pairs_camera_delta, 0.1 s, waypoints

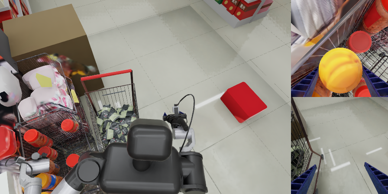R 199 114 1296, -12 -43 89, 99 -10 9, 103. L -681 434 1096, -50 27 82, 31 -83 47, 89. Camera 1421, 2 -48 -87

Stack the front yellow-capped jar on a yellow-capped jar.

L: position x=+0 y=+1 z=+0 rotation rx=-0.1 ry=+0.1 rz=-0.1 grip=-41
